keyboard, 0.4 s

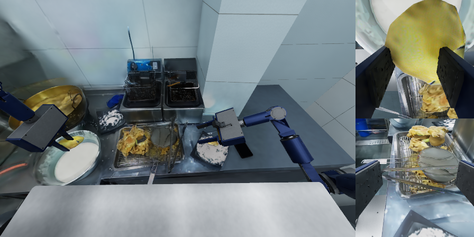R 105 483 308, -87 50 2, 3 1 100, 76. L -486 483 254, 0 100 -1, 0 1 100, 40. Base. Head 0 50. Camera 713, 0 77 64, 100 0 0

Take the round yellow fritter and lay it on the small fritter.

R> a106 r2 s24 i1 q3 j8 L> d101 r10 w4 x2
